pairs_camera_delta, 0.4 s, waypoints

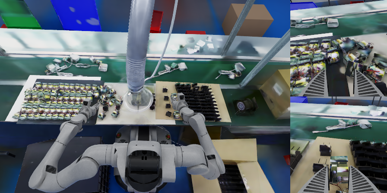R 237 10 1391, -9 -34 94, 99 -11 6, 45. L -395 49 1354, 4 -34 94, 99 15 1, 59. Camera 1245, 2 -54 -84

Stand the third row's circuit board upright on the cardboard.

R: position x=+4 y=-9 z=+26 rotation rx=-3.0 ry=+2.9 rz=+7.4 grip=-6 | L: position x=-35 y=-19 z=+16 rotation rx=-3.9 ry=-3.1 rz=-8.7 grip=-1
